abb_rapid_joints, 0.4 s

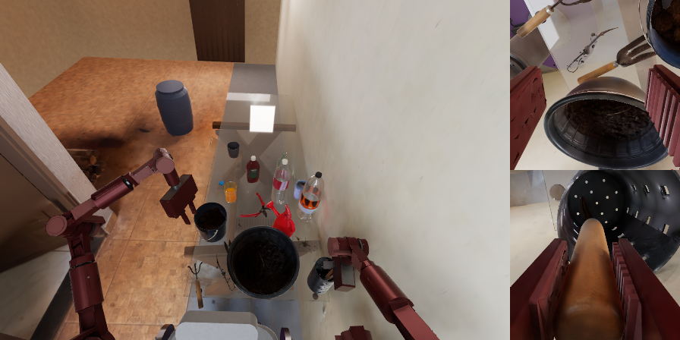R joints 86 104 -82 -121 16 -47 96, 295 -388 233, 12 -2 -99, 99 -10 12, 20. L joints -26 67 -1 -75 -130 103 -136, 470 191 322, -22 -22 -95, 95 -26 -16, 49. Camera -41 -58 1160, 68 -1 -73, 2 -100 3
T_ROB_R: MoveAbsJ [86.0,104.3,-81.9,-120.9,15.6,-47.4,96.0], vmax, fine, tool0;
T_ROB_R: g_MoveTo 20.1;
T_ROB_L: MoveAbsJ [-26.1,66.7,-1.3,-74.6,-129.6,103.1,-135.7], vmax, fine, tool0;
T_ROB_L: g_MoveTo 49.3;

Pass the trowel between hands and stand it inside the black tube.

T_ROB_R: MoveAbsJ [86.0,104.3,-81.9,-120.8,15.6,-47.4,96.0], vmax, fine, tool0;
T_ROB_R: g_MoveTo 45.2;
T_ROB_L: g_MoveTo 49.9;
